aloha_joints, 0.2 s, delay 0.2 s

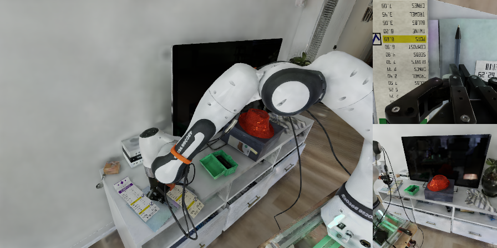R joints 43 58 5 -89 -5 140 26, 477 -420 28, -7 13 -99, 91 41 -2, 7. Camera 644 51 731, -42 -74 -53, -89 46 5
[0.756, 1.006, 0.081, -1.548, -0.079, 2.442, 0.460, 0.08]

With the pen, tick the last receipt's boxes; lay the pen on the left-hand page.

[0.744, 1.037, 0.094, -1.489, -0.073, 2.410, 0.438, 0.00]
